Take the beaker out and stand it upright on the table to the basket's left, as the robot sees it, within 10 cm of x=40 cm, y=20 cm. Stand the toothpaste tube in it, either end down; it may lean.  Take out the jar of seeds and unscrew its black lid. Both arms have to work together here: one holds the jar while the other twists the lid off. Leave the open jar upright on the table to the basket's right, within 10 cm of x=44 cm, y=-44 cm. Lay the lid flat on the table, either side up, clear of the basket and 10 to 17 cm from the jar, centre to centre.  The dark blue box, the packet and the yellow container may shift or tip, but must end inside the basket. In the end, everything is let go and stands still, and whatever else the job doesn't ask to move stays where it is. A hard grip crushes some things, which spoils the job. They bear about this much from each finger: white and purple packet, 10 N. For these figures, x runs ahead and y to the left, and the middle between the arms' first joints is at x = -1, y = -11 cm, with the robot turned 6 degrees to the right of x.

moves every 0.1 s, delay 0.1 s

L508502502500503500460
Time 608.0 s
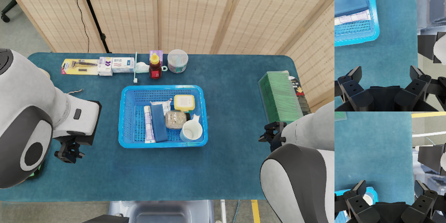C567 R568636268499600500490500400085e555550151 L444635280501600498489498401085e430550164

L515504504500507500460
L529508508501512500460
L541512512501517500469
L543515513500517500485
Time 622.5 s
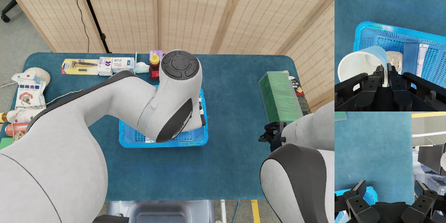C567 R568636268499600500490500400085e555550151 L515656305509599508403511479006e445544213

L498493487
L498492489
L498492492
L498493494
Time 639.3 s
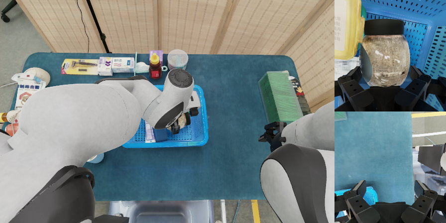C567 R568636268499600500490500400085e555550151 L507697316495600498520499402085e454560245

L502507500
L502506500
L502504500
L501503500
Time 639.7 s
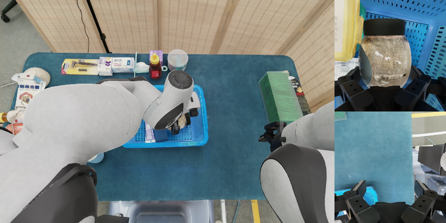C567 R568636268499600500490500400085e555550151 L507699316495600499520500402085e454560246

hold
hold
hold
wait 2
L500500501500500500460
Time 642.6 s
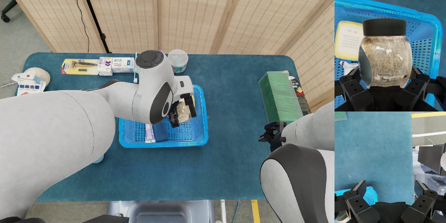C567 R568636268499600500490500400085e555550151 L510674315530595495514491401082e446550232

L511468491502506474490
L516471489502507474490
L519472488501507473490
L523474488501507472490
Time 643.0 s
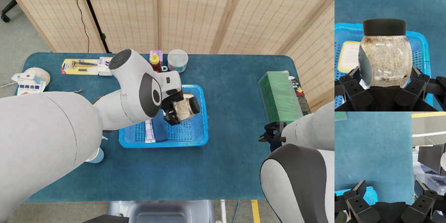C567 R568636268499600500490500400085e555550151 L515669315553584494507489401082e444549230

L526475488501507472490
L530478489502507471490
L534482491502507471490
R497499507500503500500 L537486492501507470490
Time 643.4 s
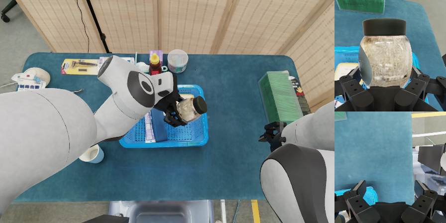C567 R568636268499600500490500400085e555550151 L522664312573568490498488401082e442550232

R494499513500507500500 L539488494501506469490
R488497527500514500500 L540487498501506469490
R483496541500519500500 L539485501502505470490
R483497542499517501500 L532484504502503475490
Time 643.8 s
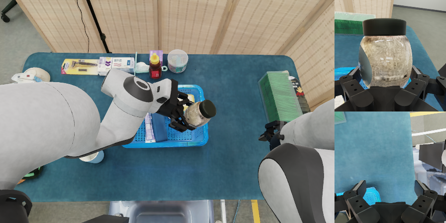C567 R566635271500600502480502402085e555549153 L531665308586548484489488401082e441553239

R482499549499518501500 L532482505502503475490
R482500552498520502500 L532481505502503474490
R485500548498518502500 L529480505502502476490
R483500550498519502500 L530480505502502475490
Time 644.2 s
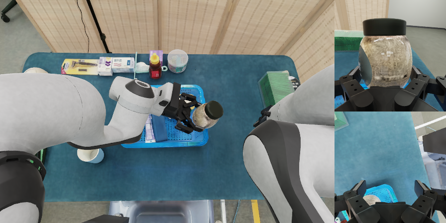C567 R561633281501600501463501407085e554545163 L539664306593531480482489402082e440559248

R482499551499520502500 L530480505502502474490
R483499547500519502500 L528479505502501475490
R483499544500517502500 L526480506502500476490
R485499540500516502500 L523479507502499478490
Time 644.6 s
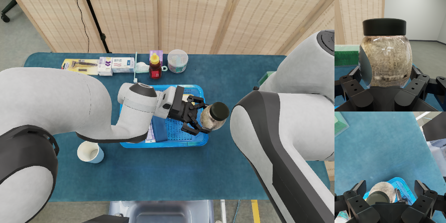C567 R557633292502600501447501415085e554543174 L546664305596514476477492403082e439565256

R486499536500514502500 L521478508502499479490
R488499533500512502500 L518477509503499481490
R489499529500510502500 L515477509503498483490
R492500524500508502500 L512477510503498485490
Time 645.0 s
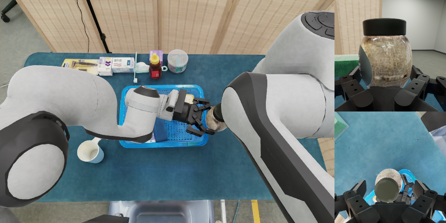C567 R554632299501600501437501423085e554542181 L550664304596503473474494404082e439571261

R493500521500506502500 L511477509502498487490
R493500519499506502500 L510477508502498487490
R493500518499506502500 L510477508502498487490
R492500518499506501500 L510477507503498487490
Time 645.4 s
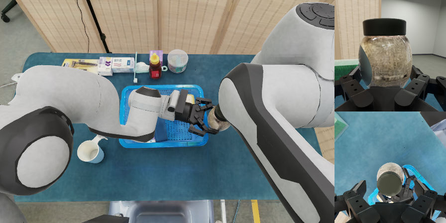C567 R553632303501600501433501426085e554542185 L552664304596498473473495404082e439575264

R492500518499506501500 L510478507503497487490
R494501515499504501500 L509479507503497489490
R496501512499503501500 L507479508502497490490
R497501510 L506478508502497491490
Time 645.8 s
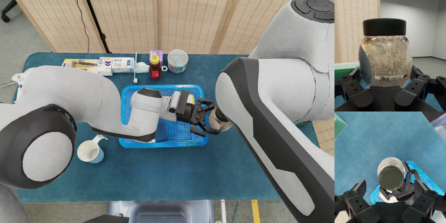C567 R552632305501600501430501428085e554542187 L553664304596494472472496404082e439577265

R498501509 L505477508502497491490
R497500508 L505477508502497492490
R497500508 L504478508502497492490
R497501507 L503481507502497493490
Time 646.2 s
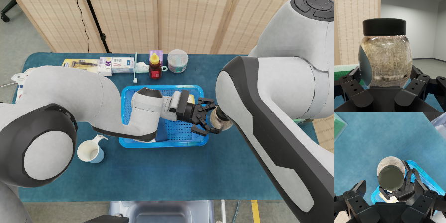C567 R552632306501600501430501429085e554542188 L554662305596491473473498404082e438577266

R498501505 L501488504502498495490
R499501503 L499494502
hold
hold
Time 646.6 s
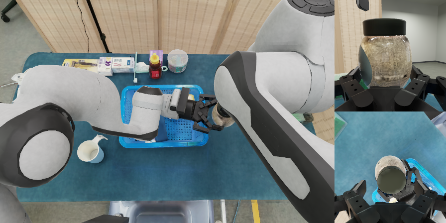C567 R551632308500600500429500429085e555542190 L554658307596487475474501403082e438577266

R499499498 L500502498
R499499497 L501502498
R499499497 L501501498
R500499497
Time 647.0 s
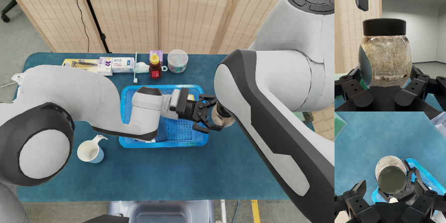C567 R551632308500600500429500429085e555542191 L554659306596487475474501403082e437577266

R500499498
R500499498
R500499498
R499501498500500498495
R498504499499500496495
R496510499497500491495
R496517501496500487500
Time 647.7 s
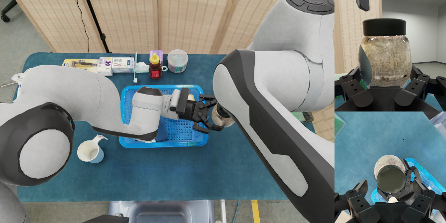C567 R550633307501600499429500430080e554542191 L555659306596487475474501403082e437577266

R499523503496499487500
R501528506497499489500
R505526507497499492500
R507522507499499494500
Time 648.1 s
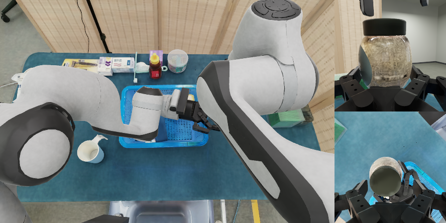C567 R548638306510599495428503430080e554543193 L555659306596487475474501403082e437577266

R507515508500499496500
R506510508501498496500
R506507508502498497500
R506507508502498497500
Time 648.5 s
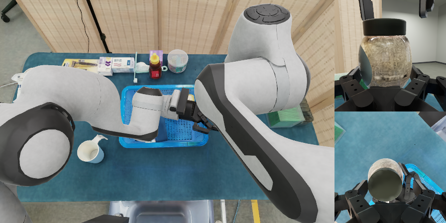C567 R548640306510599493428503431080e554543196 L555659306596487475475500403082e437577266

R505507508502498497460
R506507508502498497460
R505508507501498497460
R502508503500499498460
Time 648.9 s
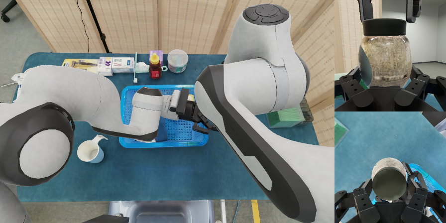C567 R549640307512599495429505430059e554543196 L554659306596487475475500403082e437577266

R501507502500500499460 L500497501
R501506501500500499460 L500496501
R501505501500500499460 L500496500
R501505501 L500495500
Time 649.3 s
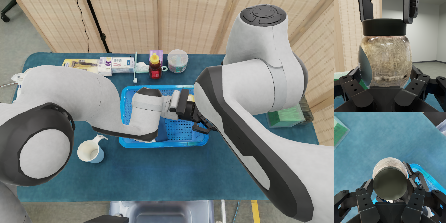C567 R549640308513599495429506430059e554543196 L554660306596488475475501403082e437577266

R501505501 L500495500
R501505501 L500495500
R502505501 L500495500
R502505501496477501490 L500495500
R502505501493454502490 L500495500
R502505500490435503490 L500496500
R502505500489429504490 L500496500
R502506500492446503490 L500496500
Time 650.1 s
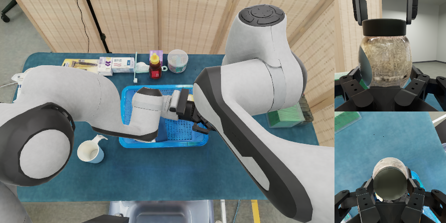C567 R549640308514599496473499404059e554543196 L554659306596488475475501403082e438577266

R501506500491445503490 L500497500
R501506499490439503490 L500497500
R501506499489430504490 L500497500
R501506499489428504490 L500498501
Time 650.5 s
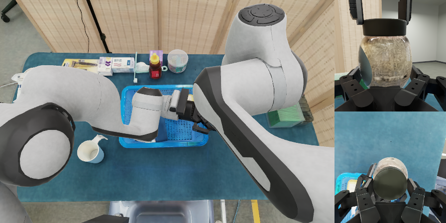C567 R549640308514599496534491407059e555543196 L554659306596487475475501403082e438577266

R501507499491447503490
R502507498491445503490
R502507498490439503490
R501506498491451503490
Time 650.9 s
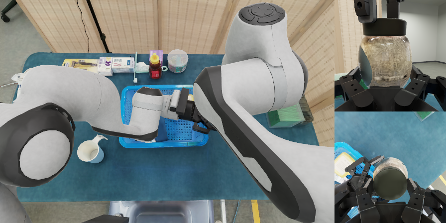C567 R549639309514599496582486444059e555543196 L554659306596488475475501403082e438577266

R501506497493467502490
R502502496494477501490 L501497499
R502497496495481501490 L501497499
R500489496495486501490 L501497499
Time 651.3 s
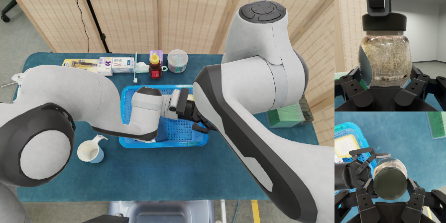C567 R549638309514599497595486471059e555543196 L554659307596488475475500403082e438577266

R499481496496489501490 L501498498
R499480496496493501490 L500501498
R498480496497495501490 L500505498
R498484497498497501490 L499509499
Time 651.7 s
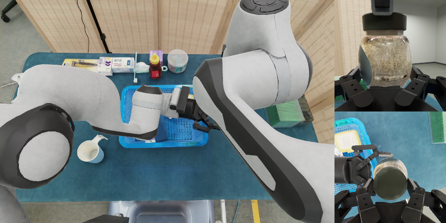C567 R549635309515599495596485478059e555543196 L555656306595486474473501404082e438576265

R498487497499497501490 L499512499
R498488497499497501490 L498513500499498503490
R497488497499497501490 L498513500499498503490
R498488497 L498513500
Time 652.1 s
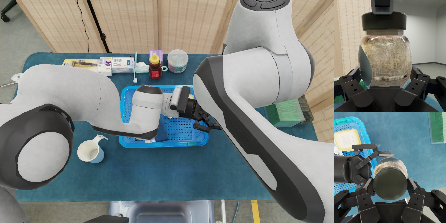C567 R549634309515599495597485479059e555543196 L555656306595486474473501404082e438576265

R498488498 L499510500
R499488498 L500507501
R499490498 L500503502
R500493497 L500501503
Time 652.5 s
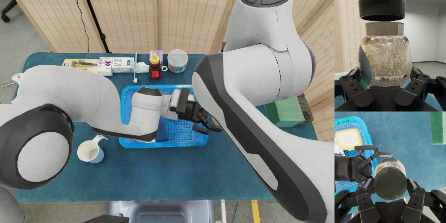C567 R548632309515599495597485481059e555543196 L554659305596488474474499403082e438576265

R500497496 L501500503
R499499496 L501500503
R499500496 L501500503
R498501497 L501500502
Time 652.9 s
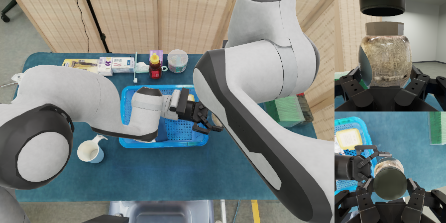C567 R549631309515599495597484481059e555543196 L554659306596488475475499403082e438576265

R498501497
R498501497
R499502497
R499502497
R500502498
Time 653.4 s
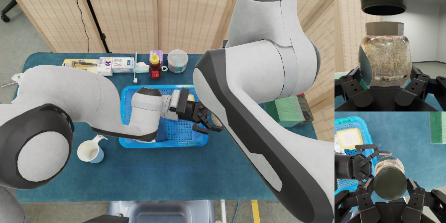C567 R548631309514599494597485481059e555543195 L554659306596488475475500403082e438576265

hold
hold
hold
hold
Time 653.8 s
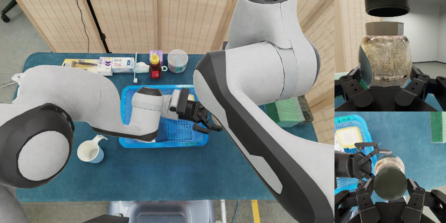C567 R548631308514599494597485481059e555543195 L555659306596488475475500403082e438577265

hold
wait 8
R510500497
R519500493500501501490
R532500488
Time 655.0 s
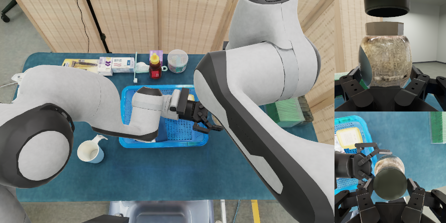C567 R550632308514599494597485481059e555543194 L555659306596488475475500403082e438577265

R541499484501501502490
R546498481
R534498484
R533498483501500502490
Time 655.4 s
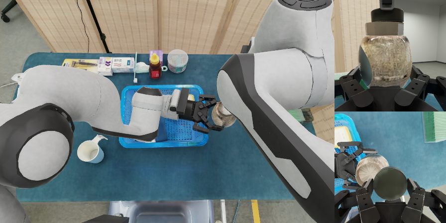C567 R563632304512599494597487480059e557542190 L555659306596488475475500403082e438577265

R532499483
R538499482
R532499486501500501490
R534500485
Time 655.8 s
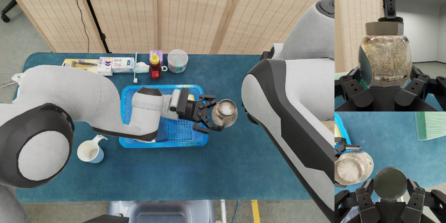C567 R573632299510599495597489481059e558542186 L555659306596488475475500403082e438577265

R535502485502500501490
R539503483
R543507482501500501490
R544510481501500501490
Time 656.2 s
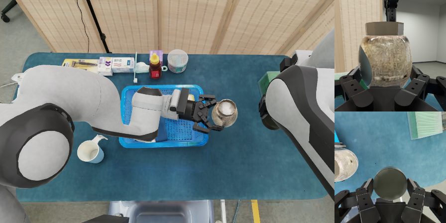C567 R585633295508600496598492480059e559542182 L555659306596488475475500403082e438577265

R539511484
R536517485501500501490
R534522486
R527521488
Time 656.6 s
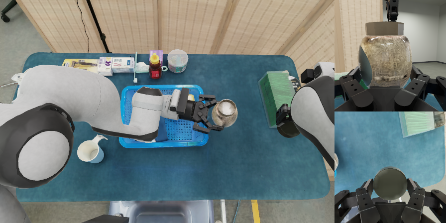C567 R596638290505600498598495480059e560542181 L555659306596488475475500403082e438577265

R525527490500499500490
R524533492500499501490
R521532494
R519539496
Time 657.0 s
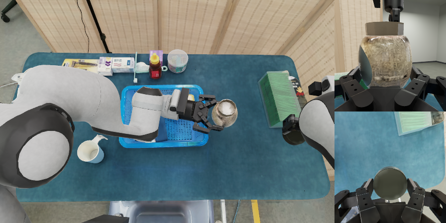C567 R603645286503600500598497480059e561542181 L555659306596488475475500403082e438577265

R517545499499500501490
R515548501
R513552502
R512554503498500502490
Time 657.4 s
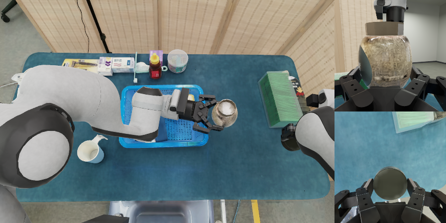C567 R606657284503600501598498480059e563542186 L555659306596488475475500403082e438577265

R510555504
R509543504
R509543504
R508544505499500501490
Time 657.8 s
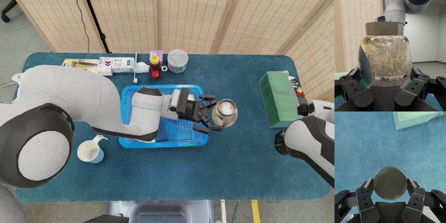C567 R608670284501600500598499480059e565543194 L555659306596488475475500403082e438577265

R507549505
R507543504
R506546503
R505546504
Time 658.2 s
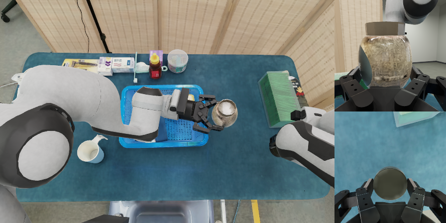C567 R609681284500600501598501479059e568545203 L555659306596488475475500403082e438577265

R504546505
R503543505
R502538506
R501533507
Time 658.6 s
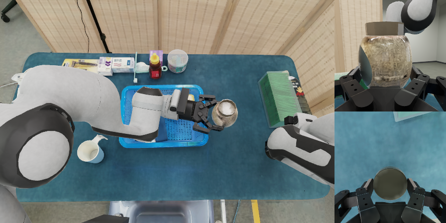C567 R610692283500600501598500479059e569547211 L555659306596488475475500403082e438577265

R500528508
R500523509
R500521509
R501519509
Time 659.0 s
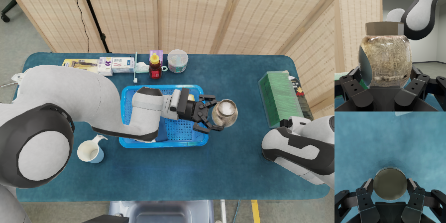C567 R610697283500600501598500479059e570549216 L555659306596488475475500403082e438577265

R501519509
R501519509
R501519510
R501516510
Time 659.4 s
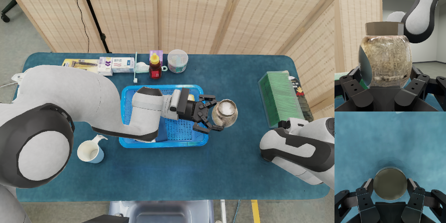C567 R610700282500600501598500479059e571550218 L555659306596488475475500403082e438577265

R501514510
R501511511
R501510511
R501510511
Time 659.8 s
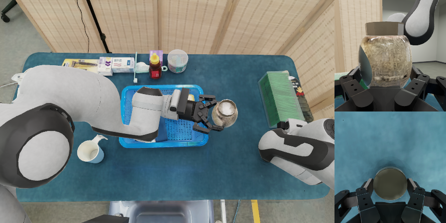C567 R610701282500600501598500479059e571551220 L555659306596488475475500403082e438577265

R500510511
R500510510
R501508507
R501505503
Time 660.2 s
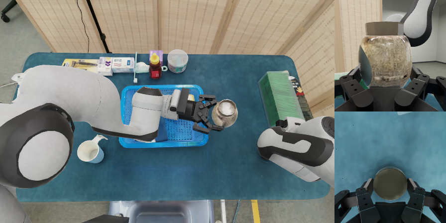C567 R610703285500600500598500480059e572552222 L555659306596488475475500403082e438577265

hold
hold
hold
R501499499500500500521
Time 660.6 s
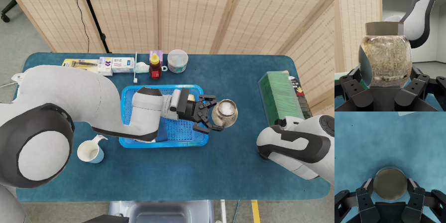C567 R610703285500600500598500480059e572553223 L555659306596488475475500403082e438577265

R501499499500500500521
R501499499500500500521
R501499499500500500516
hold
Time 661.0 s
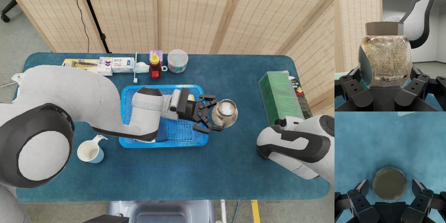C567 R610704285500600500598500480080e573553223 L555659306596488475475500403082e438577265

R499498499
R498497499
R498497499
R498497499
R498497499
R498497499
R498497499
R498488499500500500505
R498478499500500500505
R498455499
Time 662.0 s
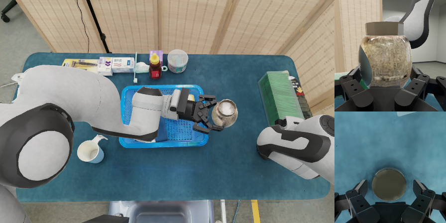C567 R610703286500600500598500480084e572552221 L555659306596488475475500403082e438577265

R498434497
R497418497
R496410496
R491410496499501497500
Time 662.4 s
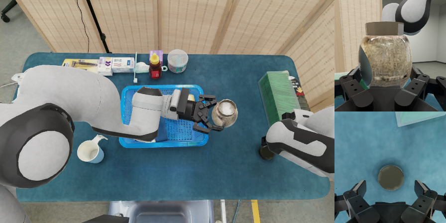C567 R609685287499600500598502481085e569547209 L555659306596488475475500403082e438577265

R487413496498501496500
R484418497498501495500
R483422499497501495500
R482427502497501495500
